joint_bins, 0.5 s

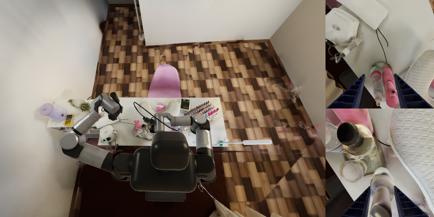R joints -78 -23 67 -104 -63 85 -55, 298 84 134, 13 25 -96, 87 -49 -1, 42. L joints -77 94 -59 -109 96 90 -9, 355 358 278, 9 15 -98, 87 -50 1, 55. Camera 26 -4 1234, 38 2 -92, 2 -100 -1

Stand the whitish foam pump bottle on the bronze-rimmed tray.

125 140 130 140 130 126 128 78 128 128 128 128 128 128 128 138
